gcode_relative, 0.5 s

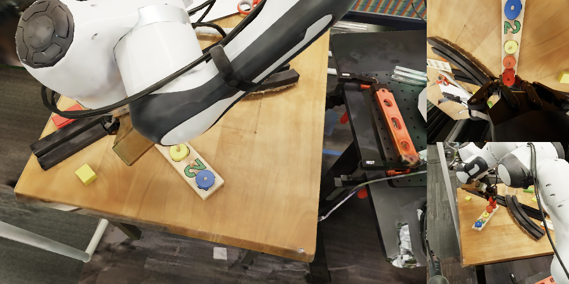R 652 71 78, -12 -31 -94, 75 60 -29, 36. Camera 525 410 634, 1 -45 -89, -100 -1 0

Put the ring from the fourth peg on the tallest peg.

G91 G1 X0.1 Y-2.1 Z-5.1 A0.0 B0.0 C-0.2 S0.0
